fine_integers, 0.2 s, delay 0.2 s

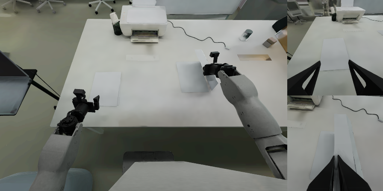R 684 -370 158, 72 6 -69, 9 -100 1, 9. L 459 350 181, 88 -8 -47, -9 -100 0, 79. Base. Head 0 63. Camera 164 60 787, 45 -1 -89, -1 -100 1
68429,-36984,15750,-28607,-1399,-12225,864,45856,34976,18121,26531,-1112,15895,7898,0,0,0,6,11029

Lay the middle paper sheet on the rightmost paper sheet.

67610,-29179,6562,-28976,-543,-11848,0,45856,34977,18119,26541,-1113,15895,8002,-1,0,-1,0,11029
